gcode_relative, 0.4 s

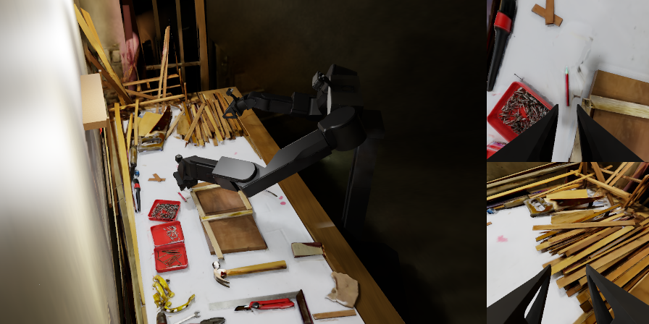R 528 -419 146, 81 -7 -58, -8 -100 0, 53. L 614 110 69, 28 -27 -92, -78 -62 -6, 27. Camera 153 1562 1228, 12 -82 -56, -99 -14 0

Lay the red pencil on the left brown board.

T1 G91 G1 X0.0 Y0.0 Z0.0 A0.0 B0.0 C0.0 S53.0
T2 G91 G1 X16.0 Y-12.0 Z-38.2 A-0.8 B1.3 C0.8 S27.3
